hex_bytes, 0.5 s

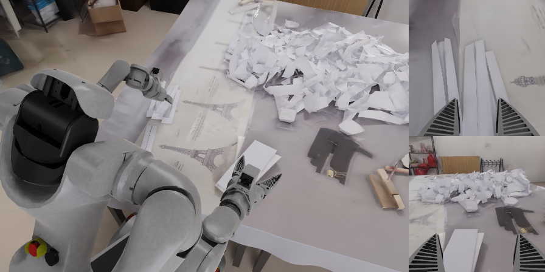R 180 751 483, 47 39 79, 86 1 -52, 119. L -196 953 1009, 17 85 50, 95 0 -32, 62. Camera 985, 0 77 63, 100 0 0

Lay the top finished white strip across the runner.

80080080080080080004E7E27FD82F8007FE8007C5
